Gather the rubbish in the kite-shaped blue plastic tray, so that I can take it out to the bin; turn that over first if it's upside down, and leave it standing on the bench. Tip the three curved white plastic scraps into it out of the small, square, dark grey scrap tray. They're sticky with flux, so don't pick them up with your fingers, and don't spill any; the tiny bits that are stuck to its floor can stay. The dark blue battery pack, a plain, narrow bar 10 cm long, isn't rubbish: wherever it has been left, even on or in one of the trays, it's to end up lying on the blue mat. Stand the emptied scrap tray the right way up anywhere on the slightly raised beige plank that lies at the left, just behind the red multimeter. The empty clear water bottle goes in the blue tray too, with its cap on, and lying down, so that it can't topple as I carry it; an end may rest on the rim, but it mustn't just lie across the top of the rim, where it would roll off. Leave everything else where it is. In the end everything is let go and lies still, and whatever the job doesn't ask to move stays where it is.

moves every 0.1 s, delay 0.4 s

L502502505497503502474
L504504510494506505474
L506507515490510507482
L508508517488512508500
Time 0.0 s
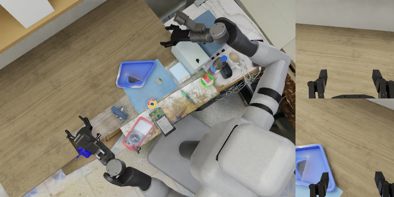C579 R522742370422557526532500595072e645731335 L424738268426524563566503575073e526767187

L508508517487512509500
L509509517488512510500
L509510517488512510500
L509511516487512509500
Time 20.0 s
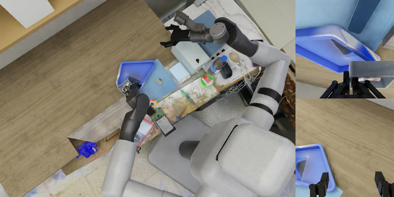C579 R522742370422557526532500595072e645731335 L484783321487585550423523441004e478702213

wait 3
L507499510501498494497
L514497520502497490497
L518495529504495487497
L519494531504494485497
L512496521503496490497
L510496520503496489497
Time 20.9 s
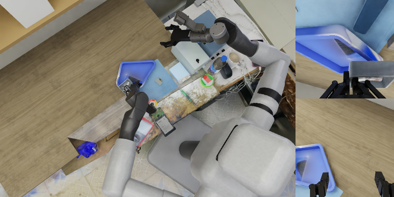C579 R522742370422557526532500595072e645731335 L486782325492586551426529439004e480703216

L513495525504494484497
L512493527505492482497
L509494524505492482497
L505496519504492483497
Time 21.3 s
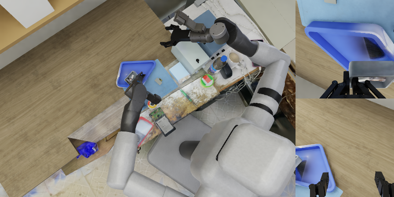C579 R522742370422557526532500595072e645731335 L492780335504584555437545436004e483707221

L503496517504492483497
L500496514504492482497
L497496511505492482497
L493497507505492483497
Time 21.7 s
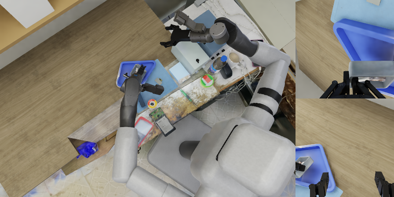C579 R522742370422557526532500595072e645731335 L497777345518577561458563434004e486711225

L491498503504491483497
L488499501504491483497
L487500499505491483497
L487502498505490483497
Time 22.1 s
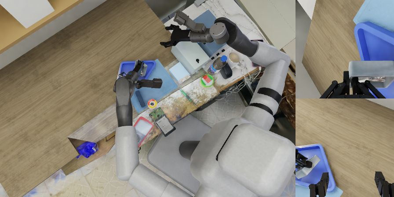C579 R522742370422557526532500595072e645731335 L497775349529568568480574435004e487716226

L487503497506490483497
L488504496507490484497
L487505495507490485497
L488504494508490485497
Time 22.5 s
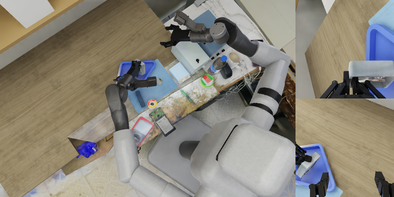C579 R522742370422557526532500595072e645731335 L493774350535555576507579440004e488722223

L490502493510491485497e507525484
L491503492510491485497
L491503492509490484497
L490503491508491484497
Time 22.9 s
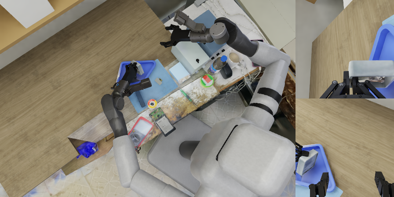C579 R522742370422557526532500595072e645731335 L488775349533536587536581453004e489731217

L493503491508492486497
L495503494505495491497
L497504494504496491497
L497502495505495489497
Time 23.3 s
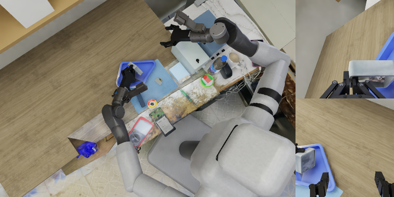C579 R522742370422557526532500595072e645731335 L484775346527516595559575470004e492739212

L498505494505495489497
L499502494505496489497
L499498494505497489497
L499498494505497491497
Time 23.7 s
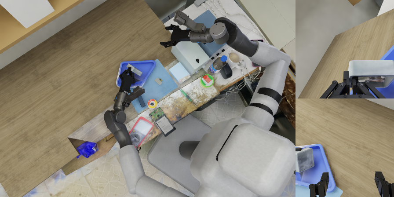C579 R522742370422557526532500595072e645731335 L482776343521505598571567481004e495744210

L500500497503498495497
hold
hold
hold
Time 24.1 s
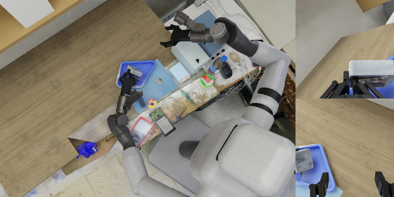C579 R522742370422557526532500595072e645731335 L481776341516495599581557489004e498747208

hold
hold
hold
hold
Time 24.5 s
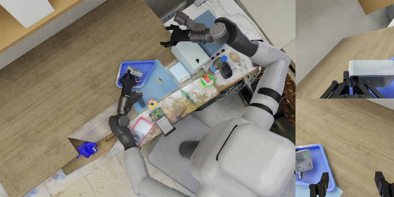C579 R522742370422557526532500595072e645731335 L481776341516494599582556490004e498748208

L494498500495501502497
L488497500491502505497
L481490499488503508497
L480489498486503509497
L479487496485503509497
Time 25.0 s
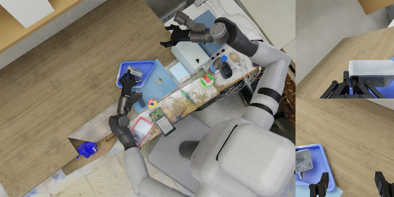C579 R522742370422557526532500595072e645731335 L481777341516498599582556488004e497747207

L480487495484503509497
L480486493484502510497
L481486492484502510497
L483488489483502510498
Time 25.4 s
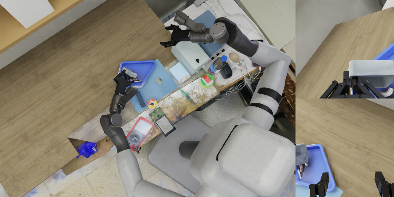C579 R522742370422557526532500595072e645731335 L474775340519516597576560475004e491741205

L483489488483501510498
L484491486484501510498
L486494484484501509498
L486498481483500509498
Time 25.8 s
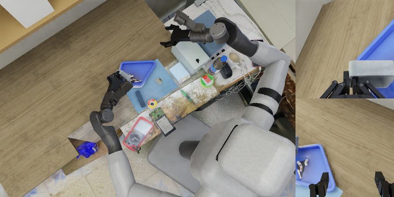C579 R522742370422557526532500595072e645731335 L466772336517545588567560456004e484730204

L486499481483500510498
L487500480484500510498
L488501479484500510498
L489502477483500510498
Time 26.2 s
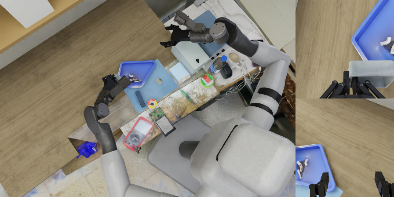C579 R522742370422557526532500595072e645731335 L460771329511567574560555441004e480721205

L489502477483500510498
L490503477483500510498e499485507
L490504476483500510497
L492503475484500510498
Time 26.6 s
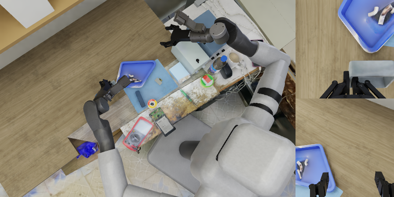C579 R522742370422557526532500595072e645731335 L455773319501583555553546429004e478713206

L491503474484499511498
L491504473484499511498
L492504473483500510497
L491504471483500510497e503475512
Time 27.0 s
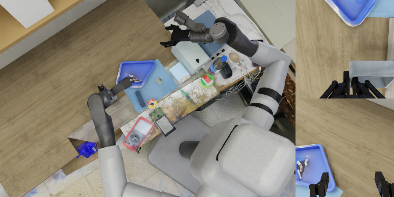C579 R522742370422557526532500595072e645731335 L451775309489594533548534420004e478707210

L490505471484499511497e504474513
L487505469483499512498
L491507469483499511497
L491511471484499511498
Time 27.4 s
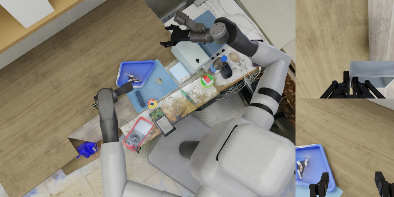C579 R522742370422557526532500595072e645731335 L449778298476597511546521413004e479701213

L492514473486500510498e508489517
L495511481490500506498e508488516
L493509489494500505497
L495512496498499503497
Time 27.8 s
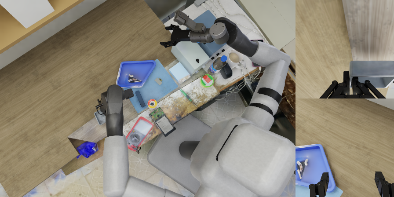C579 R522742370422557526532500595072e645731335 L445781287463592490545509411004e480696218

L498515497
L498512497e505499509
L498509498499500501497e506495509
L495504498498500502497
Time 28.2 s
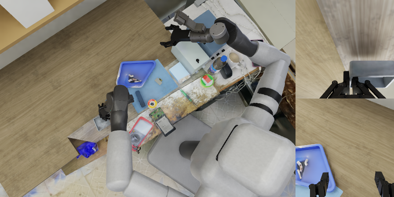C579 R522742370422557526532500595072e645731335 L443787281456588480545502411004e483694223

L496505498
L498507498
L499508498
L499505499
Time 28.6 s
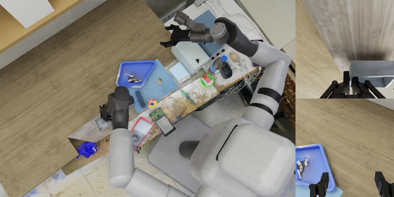C579 R522742370422557526532500595072e645731335 L444791280456587479545501411004e484695225

L499502499
Le502497503
Le502497503
L497498499
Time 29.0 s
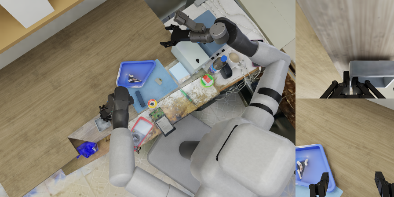C579 R522742370422557526532500595072e645731335 L443794280456587478545500411004e484696226

L498499500
hold
hold
hold
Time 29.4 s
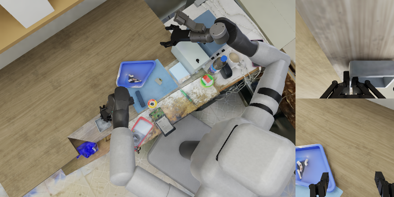C579 R522742370422557526532500595072e645731335 L443794280456587478545500411004e485696226

hold
hold
L500500500499500501514
L500500500499500501514
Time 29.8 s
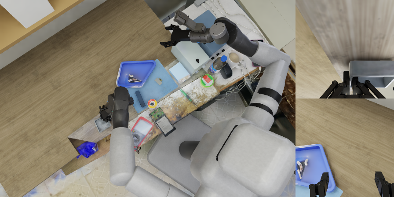C579 R522742370422557526532500595072e645731335 L443794279456587478545500411004e485696226

L500500499500500500512
hold
hold
L502500501
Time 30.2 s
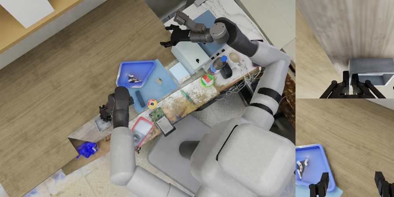C579 R522742370422557526532500595072e645731335 L443794280455587478545500411010e485696227

hold
hold
hold
hold
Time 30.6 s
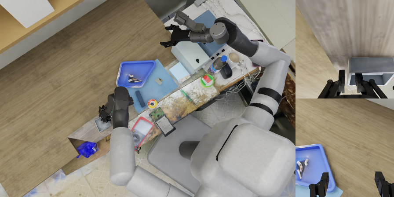C579 R522742370422557526532500595072e645731335 L443794279455587478545500411017e485696226

hold
R490506492503501504500 L502496501
R481511484505501509500 L505493502
R479519472505501511500e506516484 L506490503
R481520471506502512500e507516481 L506489503
R485519471504501509500 L505491503
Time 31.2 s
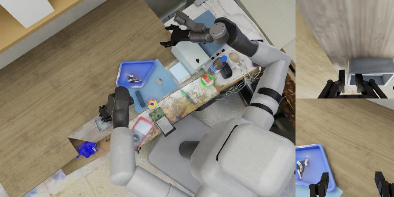C579 R521741371422556528532499595072e646732334 L443794279455587478545500411017e485695227

R494519470504501509500 L504489502
R500518468505502512500 L503487501
R503522468503502510500 L501487501
R510522470502502509500 L497489499
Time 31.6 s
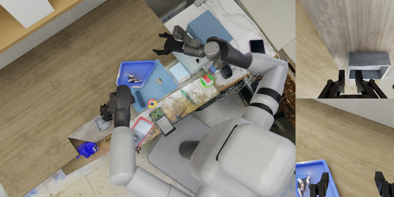C579 R512747361414538535536495593072e648739327 L445789281455587478545500411017e485692226

R516520471503502509500 L494490496e501488498
R520523470503502508500 L491489495e501487497
R513517480501501505500 L491492496
R518515483500501504500 L493494496
